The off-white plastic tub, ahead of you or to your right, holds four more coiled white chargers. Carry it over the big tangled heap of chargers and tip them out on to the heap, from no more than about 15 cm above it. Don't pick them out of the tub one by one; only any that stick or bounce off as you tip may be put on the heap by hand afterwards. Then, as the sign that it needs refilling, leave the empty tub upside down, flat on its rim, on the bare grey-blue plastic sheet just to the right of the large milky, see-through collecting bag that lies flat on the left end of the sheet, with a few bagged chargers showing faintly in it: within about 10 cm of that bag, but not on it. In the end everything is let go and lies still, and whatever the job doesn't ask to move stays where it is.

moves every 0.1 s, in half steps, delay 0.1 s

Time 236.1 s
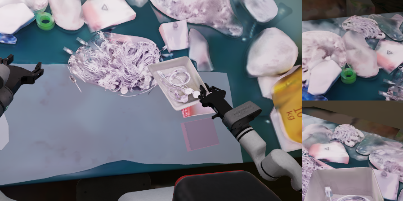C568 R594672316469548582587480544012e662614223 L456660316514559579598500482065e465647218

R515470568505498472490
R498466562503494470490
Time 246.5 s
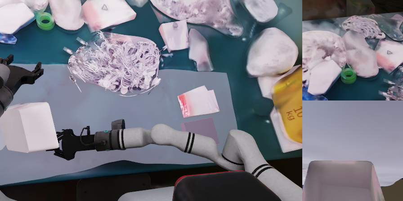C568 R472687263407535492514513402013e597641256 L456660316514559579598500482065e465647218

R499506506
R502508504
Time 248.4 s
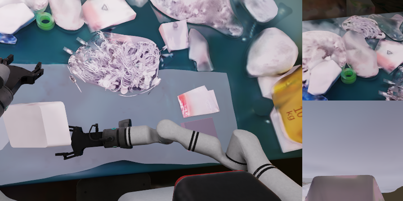C568 R478693266407537493511508401063e600641256 L456660316514559579598500482065e465647218

R531530509497500486500
R531528507497500488500
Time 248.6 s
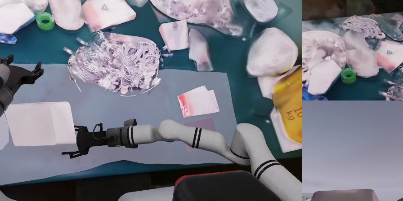C568 R483698268411545493511506401063e603638260 L456660316514559579598500482065e465647218

R540540504496500483500
R552546507496500480500
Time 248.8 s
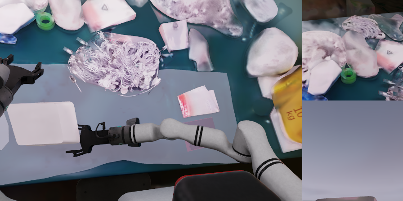C568 R487701268413549493511504401063e603636262 L456660316514559579598500482065e465647218

R552538507496502480500
R548528505497502488500
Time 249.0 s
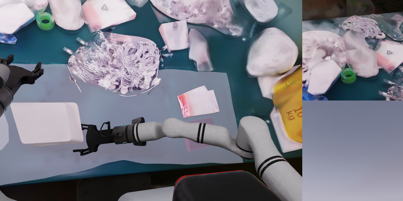C568 R492706269417555493510502401063e605634265 L456660316514559579598500482065e465647218

R544522504
R546516501
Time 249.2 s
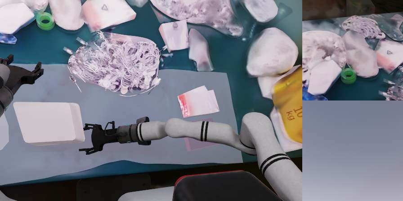C568 R496709271419558493510502401063e607632266 L456660316514559579598500482065e465647218

R549506497
R544492498
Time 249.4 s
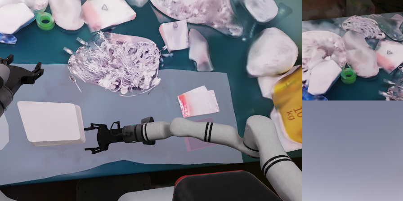C568 R501710271419558493510502400063e611633265 L456660316514559579598500482065e465647218

R542486500
R550460501
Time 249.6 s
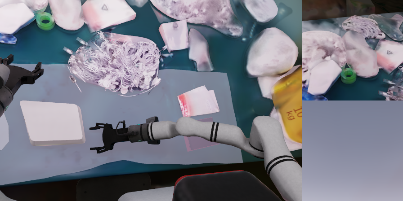C568 R504709271419558493509502400063e614633265 L456660316514559579598500482065e465647218

R560438500
R558418506
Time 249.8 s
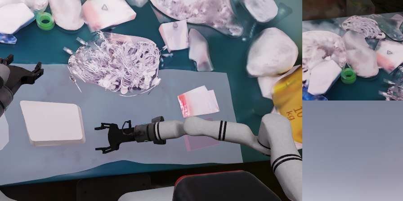C568 R508706271419558493510501400063e619630266 L456660316514559579598500482065e465647218

R549406509
R527442507
